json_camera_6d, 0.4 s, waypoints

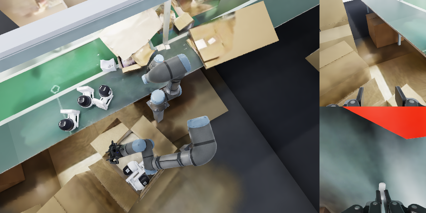R -132 -310 1526, -42 28 86, 8 96 -27, 8. L -363 345 1060, -80 37 48, -19 -91 38, 49. Camera 1419, 0 -26 -96
{"right": {"position": [-0.132, -0.310, 1.526], "rotation": [0.904, 0.039, 0.425, 0.084, 0.960, -0.268], "gripper": 0.008}, "left": {"position": [-0.363, 0.345, 1.060], "rotation": [-0.569, -0.209, -0.795, -0.193, -0.906, 0.376], "gripper": 0.049}}

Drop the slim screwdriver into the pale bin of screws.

{"right": {"position": [-0.113, -0.250, 1.431], "rotation": [0.904, 0.039, 0.425, 0.084, 0.960, -0.266], "gripper": 0.000}, "left": {"position": [-0.363, 0.345, 1.060], "rotation": [-0.569, -0.209, -0.795, -0.193, -0.906, 0.376], "gripper": 0.049}}
